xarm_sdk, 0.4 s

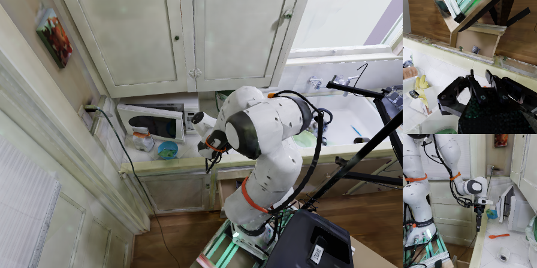R 298 -224 83, -29 -31 -90, 46 78 -42, 38. Camera -25 336 1051, 41 -47 -78, -75 -66 0
arm.set_servo_cartesian([298.3, -223.9, 83.0, -155.2, -4.6, 147.2])
arm.set_gripper_position(362)

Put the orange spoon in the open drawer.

arm.set_servo_cartesian([365.5, -247.7, 88.1, -164.0, -1.5, 149.9])
arm.set_gripper_position(367)
